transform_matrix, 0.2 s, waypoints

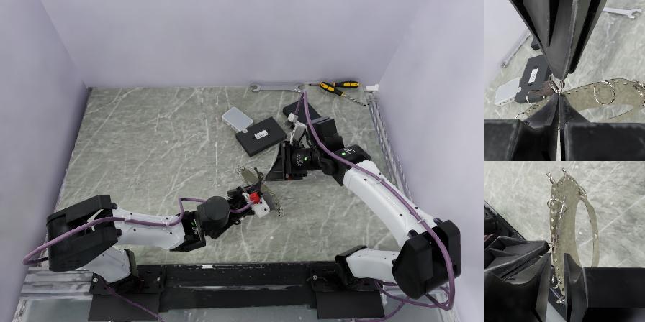R 237 -93 190, 30 71 -64, 36 -70 -61, 13. L 215 -57 180, 68 -73 -7, -66 -56 -50, 2. Camera -178 11 957, 52 -3 -86, -2 -100 2
right matrix: 0.883 0.363 0.297 0.237 0.048 -0.700 0.712 -0.093 0.467 -0.614 -0.636 0.190; gripper: 0.013
left matrix: -0.326 -0.661 0.676 0.215 -0.387 -0.559 -0.733 -0.057 0.863 -0.500 -0.074 0.180; gripper: 0.002

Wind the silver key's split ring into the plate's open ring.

right matrix: 0.883 0.366 0.294 0.238 0.052 -0.699 0.714 -0.090 0.467 -0.615 -0.636 0.189; gripper: 0.018
left matrix: -0.333 -0.675 0.658 0.212 -0.381 -0.542 -0.749 -0.060 0.862 -0.500 -0.077 0.180; gripper: 0.000
